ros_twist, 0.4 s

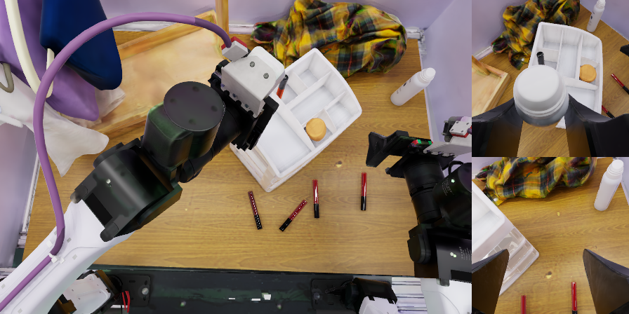R 338 -326 247, 94 -3 -33, -7 -99 -12, 86. L 351 -38 381, 71 -62 -33, -66 -75 -1, 43. Camera 146 -4 826, 24 0 -97, 2 -100 1

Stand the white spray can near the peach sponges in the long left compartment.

right_twist: {linear: {x: 0.000, y: 0.000, z: 0.000}, angular: {x: 0.00, y: 0.00, z: 0.00}}
right_gripper: {position: 0.086}
left_twist: {linear: {x: 0.045, y: -0.047, z: -0.085}, angular: {x: -0.09, y: -0.08, z: -0.01}}
left_gripper: {position: 0.030}
